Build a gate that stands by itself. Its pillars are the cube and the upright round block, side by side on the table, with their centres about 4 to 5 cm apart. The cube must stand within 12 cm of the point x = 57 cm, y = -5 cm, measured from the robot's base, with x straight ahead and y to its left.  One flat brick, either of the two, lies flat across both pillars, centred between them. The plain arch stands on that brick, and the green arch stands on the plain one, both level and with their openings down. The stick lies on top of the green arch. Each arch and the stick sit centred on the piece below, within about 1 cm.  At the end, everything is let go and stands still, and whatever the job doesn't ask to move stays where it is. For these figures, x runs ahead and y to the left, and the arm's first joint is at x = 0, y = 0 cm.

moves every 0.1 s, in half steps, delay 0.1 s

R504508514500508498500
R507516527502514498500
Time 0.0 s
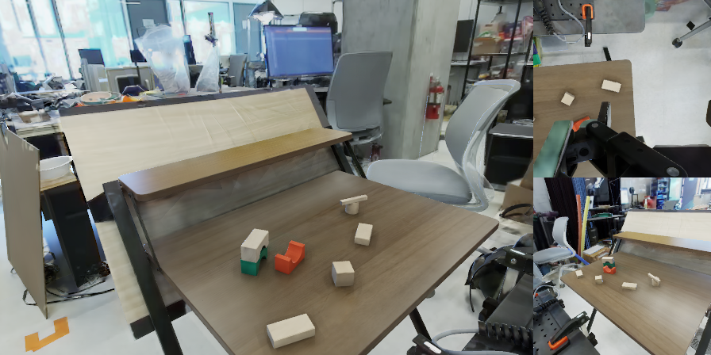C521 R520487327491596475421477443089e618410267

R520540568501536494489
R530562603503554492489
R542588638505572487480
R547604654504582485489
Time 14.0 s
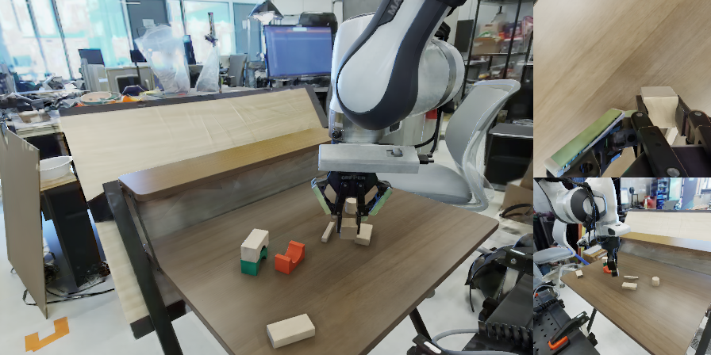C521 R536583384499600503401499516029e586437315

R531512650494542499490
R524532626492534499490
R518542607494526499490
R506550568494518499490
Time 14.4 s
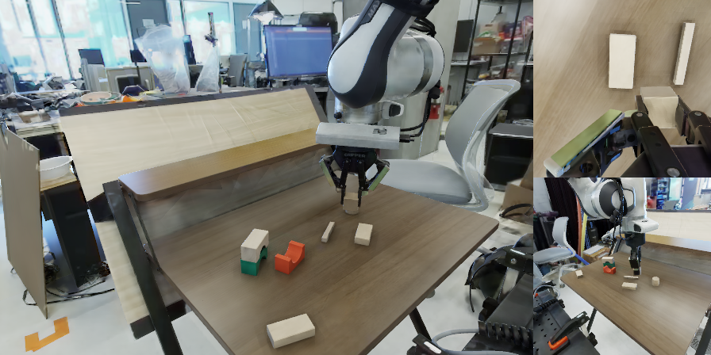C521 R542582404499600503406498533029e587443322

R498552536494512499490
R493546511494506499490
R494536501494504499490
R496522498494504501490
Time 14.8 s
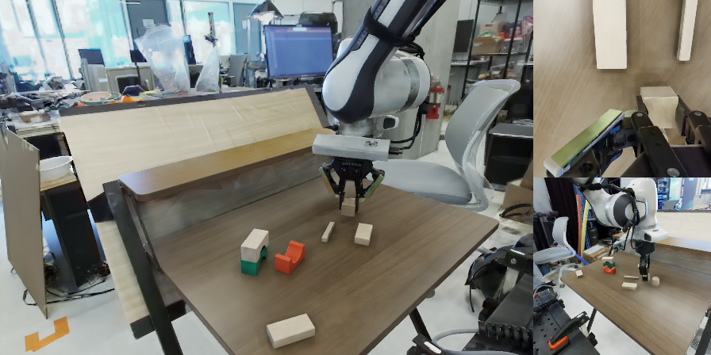C521 R543590413500600502408499539029e586453328

R496510498
R496502498
R498498496
R498498496
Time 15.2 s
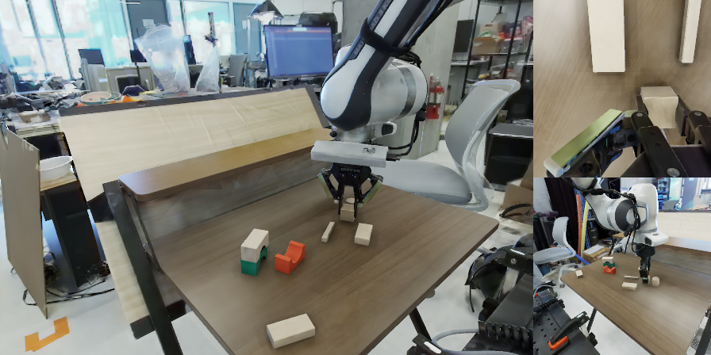C521 R543593413500600502408499539029e585455329

R499498494
R499498494
R499498494
R499498494
R500498496
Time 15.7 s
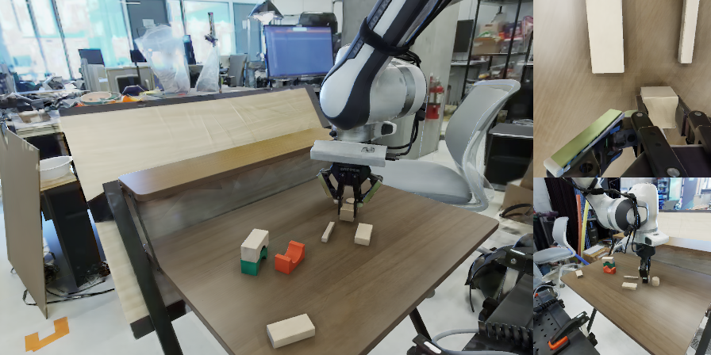C521 R543593413500600501408500540029e585455329

hold
hold
hold
hold
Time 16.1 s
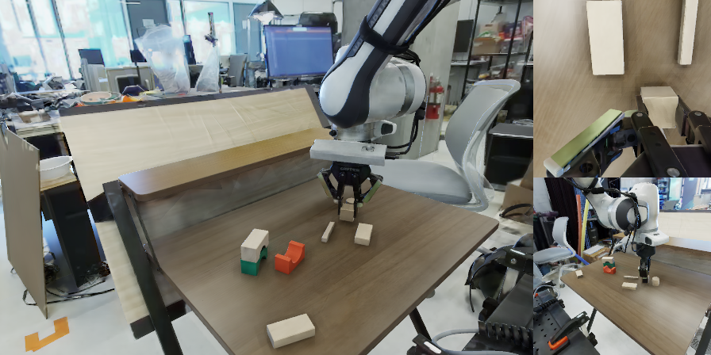C521 R543593412500600500409500541029e585455329

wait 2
R500504500
R502508498500496498490
R502508498500496498519
R502508500500496498519
R505490493502496500519
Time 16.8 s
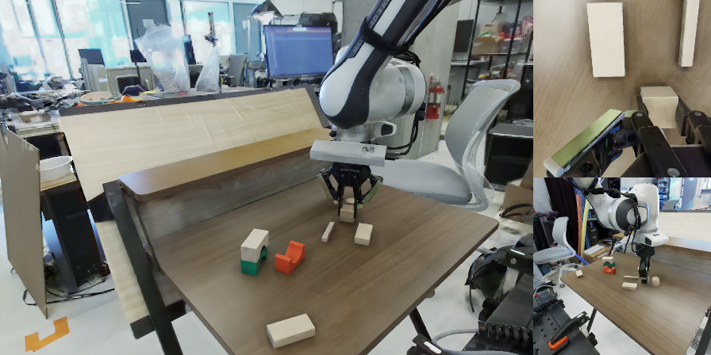C521 R543593412500600499409500541032e586455329

R511474487502498500512
R512454479
R515434472
R520436441500496498505
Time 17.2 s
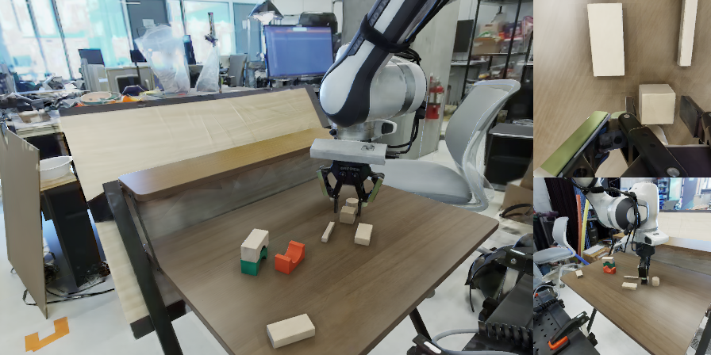C521 R543591412500600500409500541047e586454328

R522444413500496498505
R524464395500496498505
R526480390
R523494415
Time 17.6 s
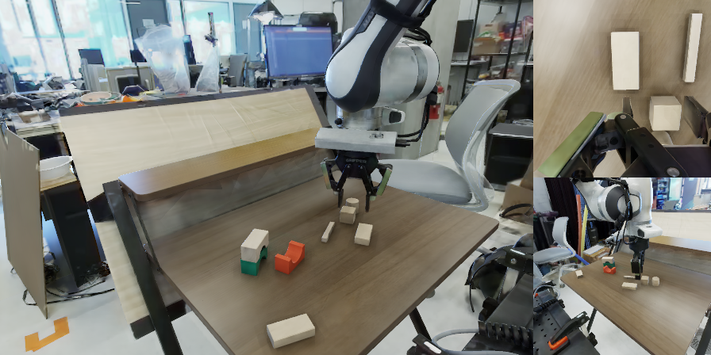C521 R544585403500600498408501540053e587446324

R520504441
R516502466506500501500
R512498483506500501500
R507492491506500501500
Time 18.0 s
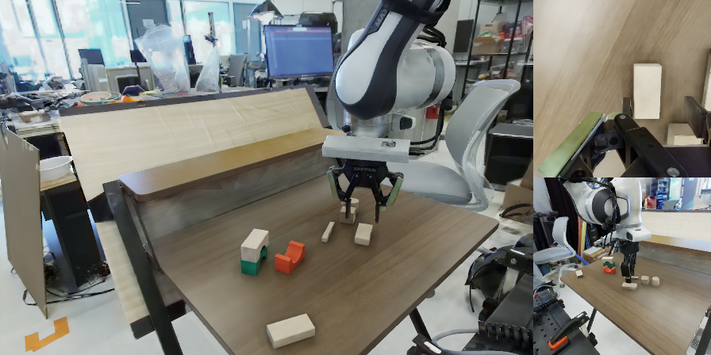C521 R546587395501600497408502539053e588442321

R505488493506500501500
R506488495508500501500
R506488495506500501500
R505490493
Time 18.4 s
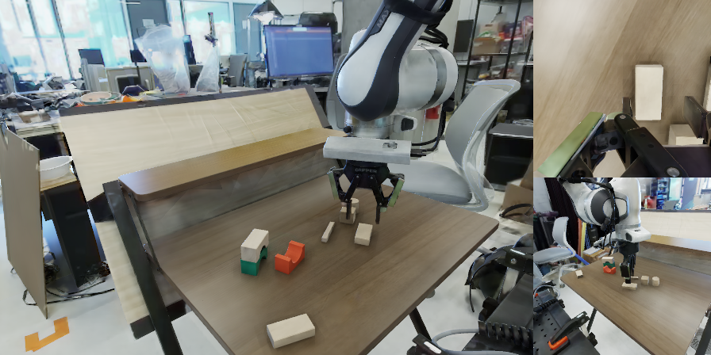C521 R546587395500600498408501539053e588442321

R506492495
R504496498
hold
hold
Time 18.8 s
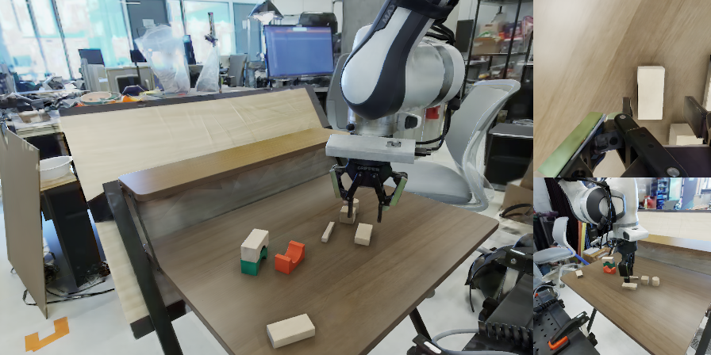C521 R547586394500600499408500539053e588440320

R500502504
R500502504
R500502504
R498502504
R498502502
R498502502
R498502502
R498502502
R497518506
R495534509
R495552509
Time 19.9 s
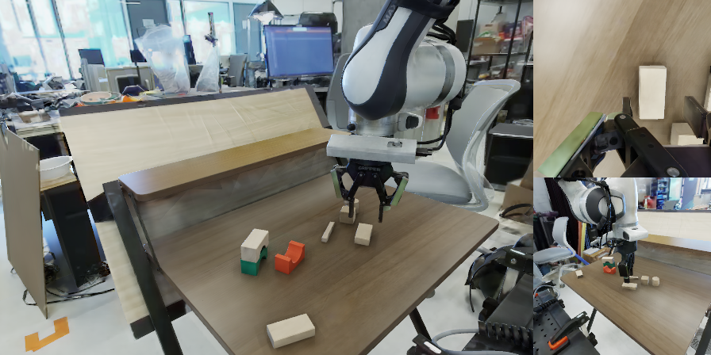C521 R547586394500600500408500539053e588441320

R495566511
R495560509
R497550506
R495532507
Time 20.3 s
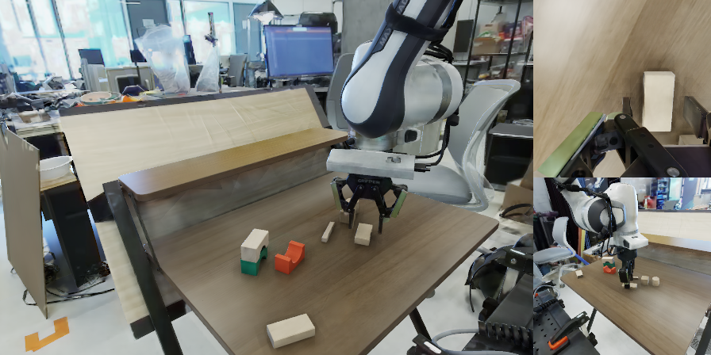C521 R547593393501600499408501539053e586444322

R495518507
R493508509502500502489
R493506509502500502489
R495506507500500502483
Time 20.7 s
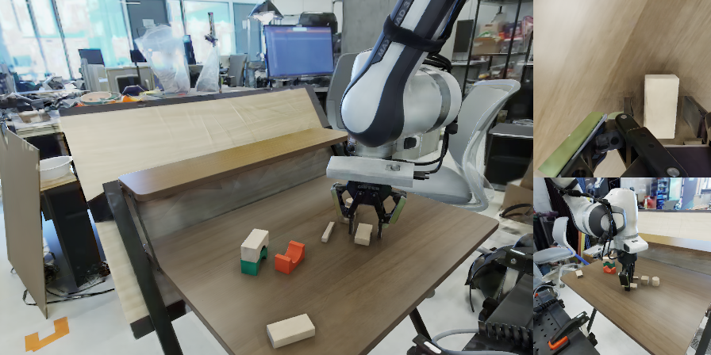C521 R547595394501600500408501539052e586446323

R496506504500498500492
R496508504500500500460
R496506502500500500466
R503488494500500500468
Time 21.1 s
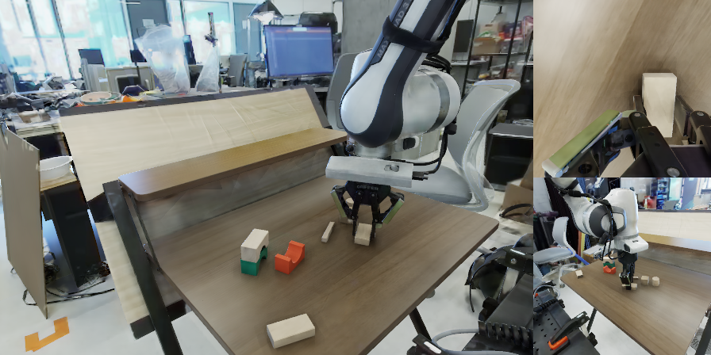C521 R547595394500600500408500539030e586446323

R508472483500500500473
R510434483500500500473
R512396483500500500473
R507386523498502500490
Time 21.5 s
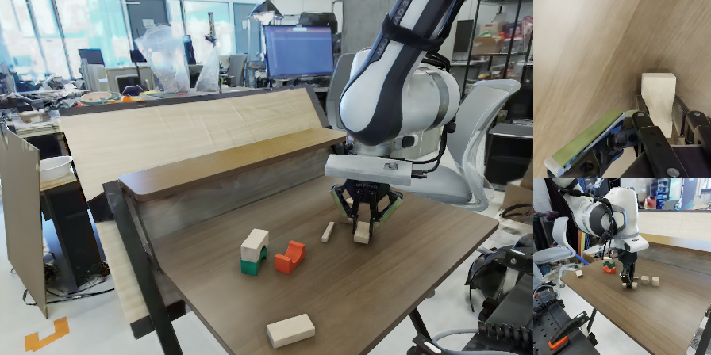C521 R546593395500600501408499539028e586445323

R505390560496504498490
R501426597494506499490
R496462623494508499490
R496510605494506499490
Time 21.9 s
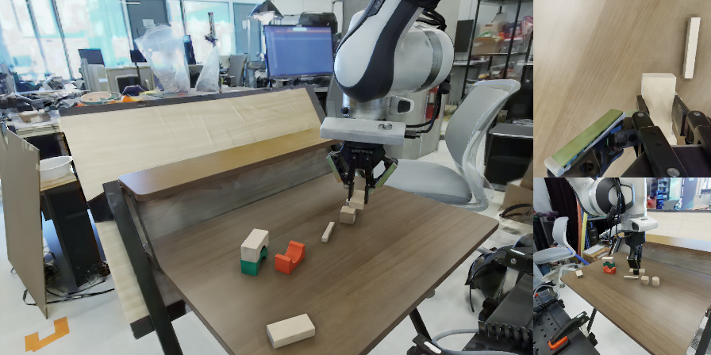C521 R545578405500600503409498541028e588442321

R495546579494504499490
R493560543494502499490
R492556521492500499490
R495536509494500501490
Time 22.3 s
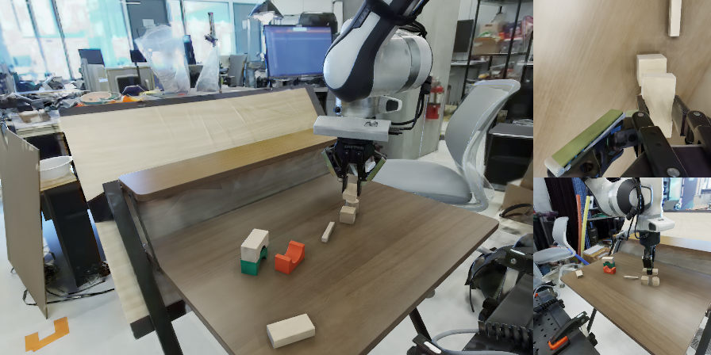C521 R545583417501600503410499544028e587450327

R496518504494500501490
hold
R500494498
R502492496
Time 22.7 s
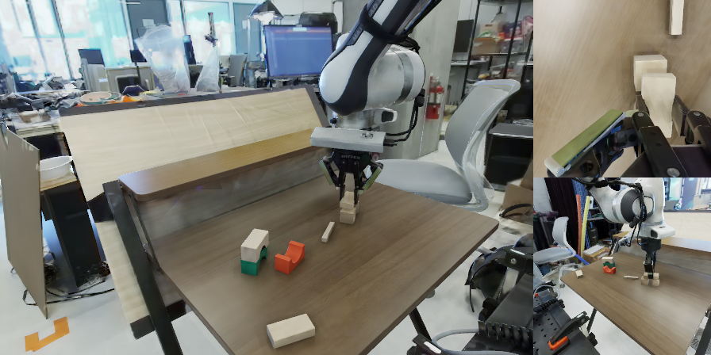C521 R544587418501600502410500544028e586454329

R503492494494500503490
R503494494
R506494495
R504496496
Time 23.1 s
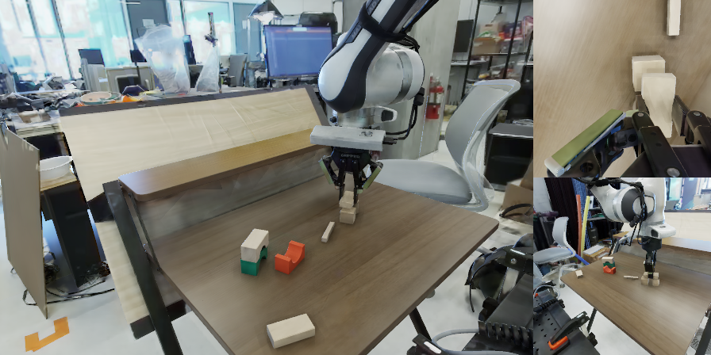C521 R544587418500600501410500544028e586454329

R502496496
R500496496
R500496496
R500496496
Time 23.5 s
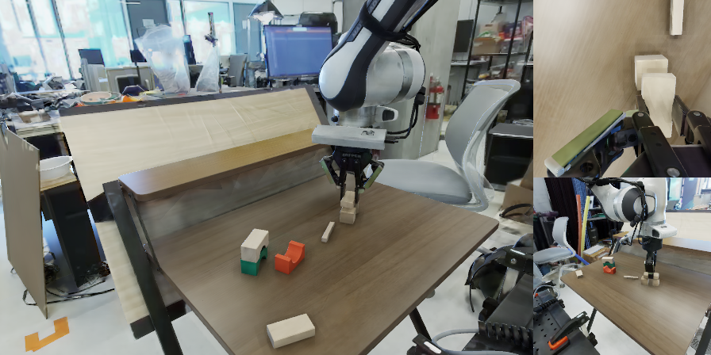C521 R545587418500600500410500544028e586454329

R500496496
R500496496
R500498496
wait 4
R504504496
R504508496
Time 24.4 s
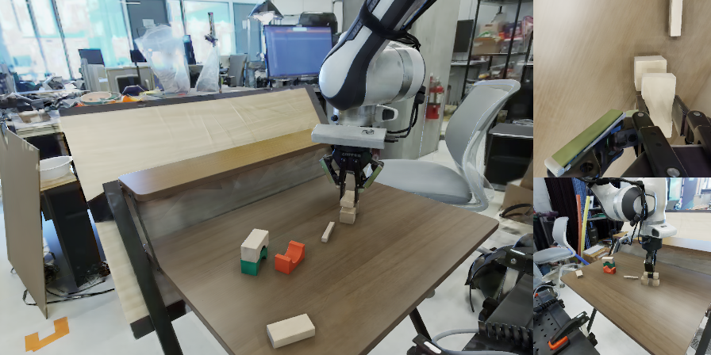C521 R545586418500600500410500544028e586454329

R502510498
R500510500
R498508502502500500519
R498508504502500500519
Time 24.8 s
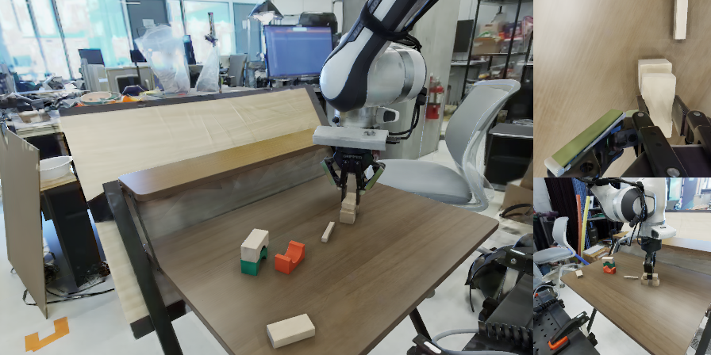C521 R545587417500600499410501544028e586454329

R502492498502500500519
R505478489502500500513
R502452484
R498428480
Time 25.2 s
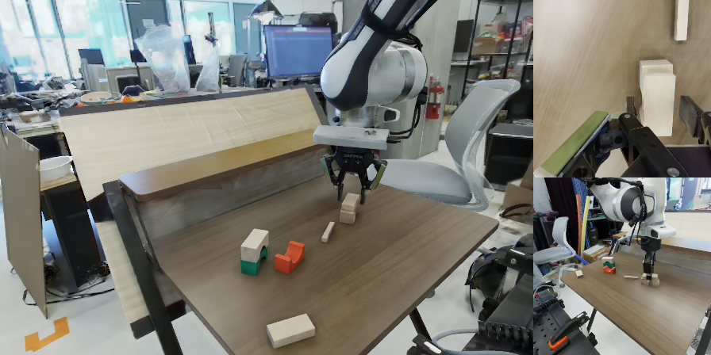C521 R546586416500600499410501544047e586453328

R464422462502498500500
R429424443
R396440419502496498500
R379456405
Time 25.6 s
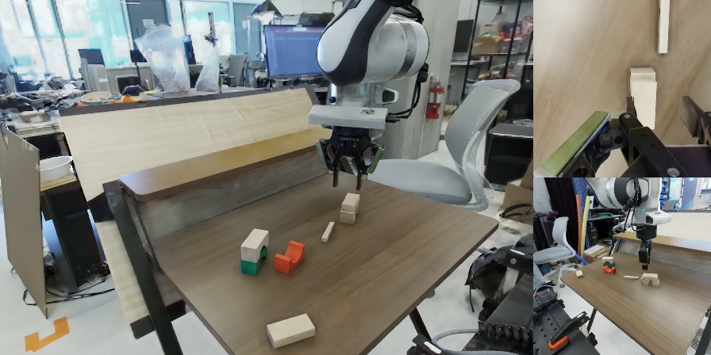C521 R542576413499600499409499542047e587446324

R374474397502498496507
R376484397502500496507
R382494400504500496506
R385498404504500496500
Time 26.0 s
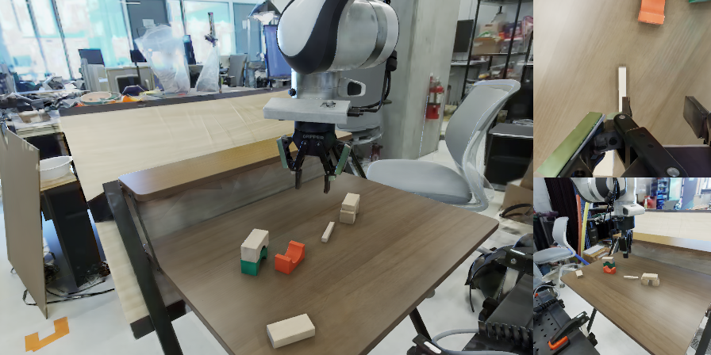C521 R518570395498600498408499539054e580442315

R391508409505500493500
R394514415505500493500
R410524432505502493500
R422534448506502495500
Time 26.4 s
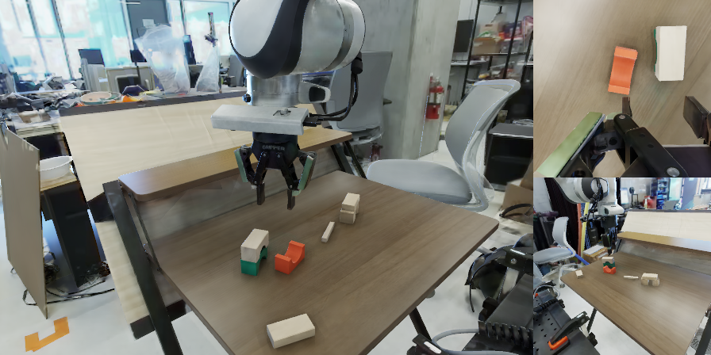C521 R500570378498600498407499537054e574442310

R449542479506502495500
R468546504508504495500
R480538522508504497500
R485528528508504497500
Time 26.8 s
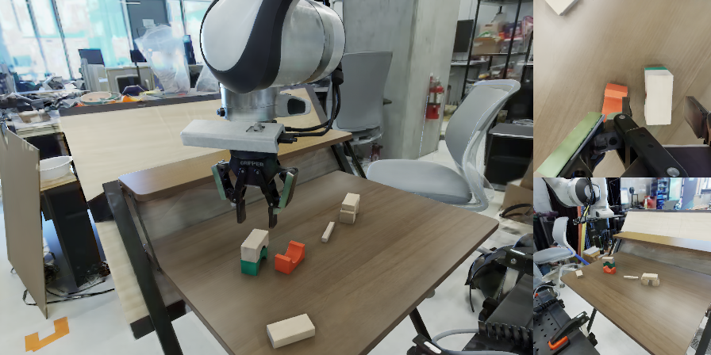C521 R494574370500600496407501536054e570443307

R483518530510504499500
R485514530510504499500
R485512528510504499500
R487514528510504499500
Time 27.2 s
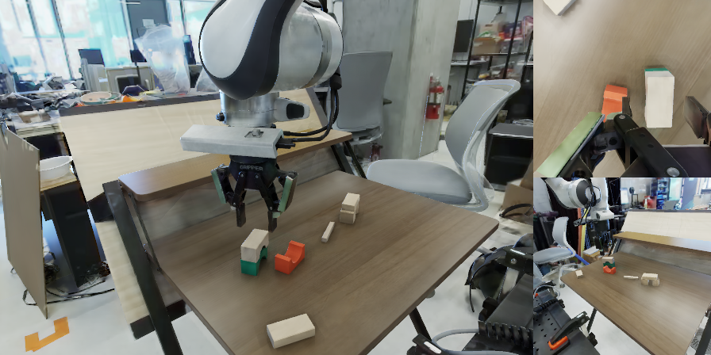C521 R494575370500600496407501537054e569445308

R487514524508502499500
R490512517
R493508511
R494502505
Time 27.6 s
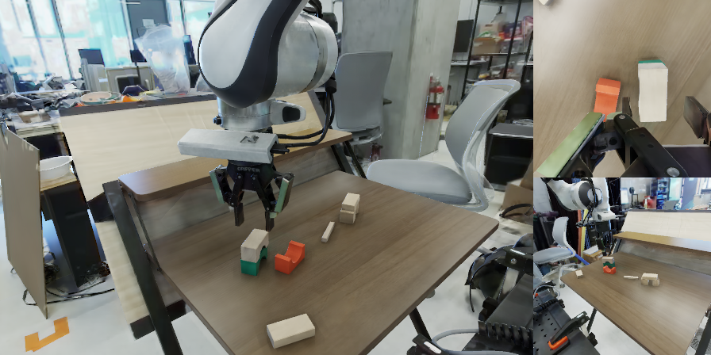C521 R492576373500600500407501538054e568446308

hold
R500496498
R502496498
R504498498
